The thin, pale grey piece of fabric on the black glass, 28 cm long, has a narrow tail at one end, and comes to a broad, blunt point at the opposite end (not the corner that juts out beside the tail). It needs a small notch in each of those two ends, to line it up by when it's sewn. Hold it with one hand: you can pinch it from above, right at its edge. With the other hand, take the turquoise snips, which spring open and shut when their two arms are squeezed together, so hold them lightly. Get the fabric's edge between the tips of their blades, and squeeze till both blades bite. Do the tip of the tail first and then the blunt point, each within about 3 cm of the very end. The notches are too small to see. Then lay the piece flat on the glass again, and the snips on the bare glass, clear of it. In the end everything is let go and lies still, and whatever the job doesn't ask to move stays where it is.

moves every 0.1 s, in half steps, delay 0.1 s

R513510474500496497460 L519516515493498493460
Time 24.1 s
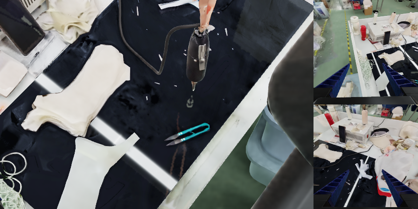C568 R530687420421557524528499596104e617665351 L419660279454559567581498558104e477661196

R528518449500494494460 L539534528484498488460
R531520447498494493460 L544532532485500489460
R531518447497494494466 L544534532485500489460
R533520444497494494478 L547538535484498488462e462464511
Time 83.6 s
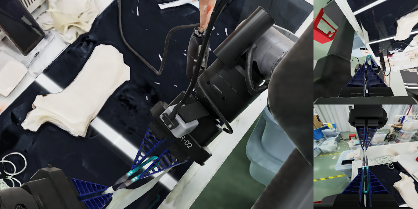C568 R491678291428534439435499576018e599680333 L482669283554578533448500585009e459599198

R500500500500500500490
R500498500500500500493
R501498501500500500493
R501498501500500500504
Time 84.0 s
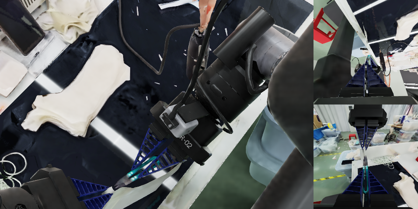C568 R491678291428534439435500576015e599680333 L482669283554578533448500585009e459599198

hold
hold
Re500496511
R509498505e509494514
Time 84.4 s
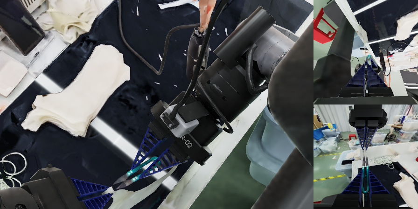C568 R491678292428534439435500576019e600680333 L482669283554578533448500585009e459599198

R517498508
R520500513
R520502516
R532520524505502494500 L500502500
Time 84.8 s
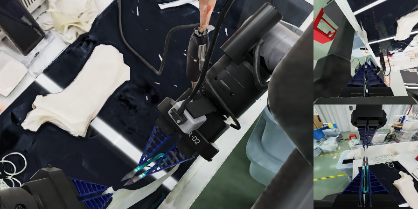C568 R494678293428534439435500576019e603679335 L482669283554578533448500585009e459599198

R544536532509502487500 L500504500
R535530524507500490500 L500504500
R533530526507502493500 L500506500
R542538531510502490500 L500508500
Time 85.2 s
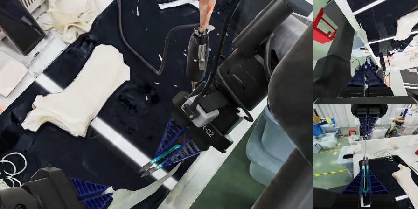C568 R502684298430541441435500576019e610676337 L482670283553578533448500585009e459599198

R535532527507502490500 L500508500
R536532526508500491500 L500504500
R545540531510500490500
R536534526507502490500
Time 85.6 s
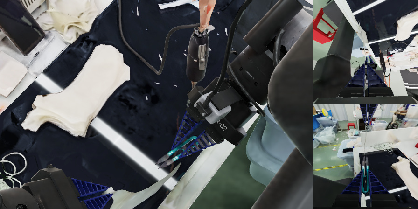C568 R510691304433549444436500577019e617673338 L482670283554578533448500585009e459599198

R533534526508502488500
R541544530511502488500
R532534524508502491500
R522540520505500491500
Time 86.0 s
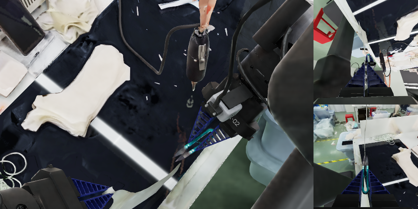C568 R517698309437558448436500577019e624669339 L482670283554578533448500585009e459599198

R521554525510498490500
R522566526509498487500
R521566522508498488500
R518562519508498488500
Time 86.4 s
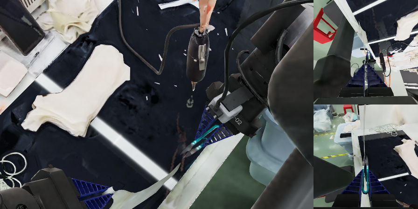C568 R521709314442565451435499576019e625668339 L482671283554578533448500585009e459599198

R513552515507498490500 L500498500
R510542512505498494500
R506526508
R506520508501500496500e502490515
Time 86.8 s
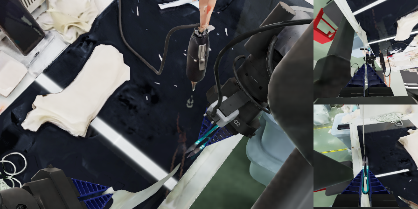C568 R524718317446570453434499575019e625668339 L482671283554578533448500585009e459599198

R506522508503500494500e501488520
R504522507
R504518504503500497500
R506516505
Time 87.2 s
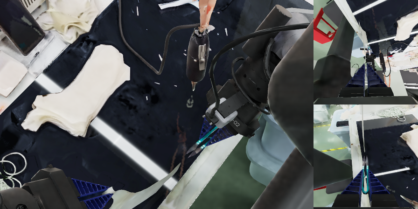C568 R525722318448572454434500575019e625667341 L482671283554578533448500585009e459599198

R504512504
R503512506501500499500e501488520
R504514504503500497500e498488523
R503514503
